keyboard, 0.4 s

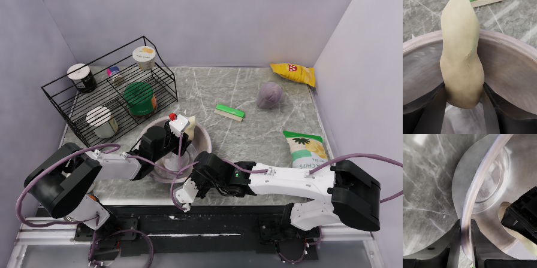R -8 760 292, -61 76 23, -54 -61 58, 15. L -47 767 438, 60 35 72, 77 0 -64, 45. Camera 861, 2 86 51, 100 -2 0

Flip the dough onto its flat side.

R> x8 L> d3 f16 w3 x2
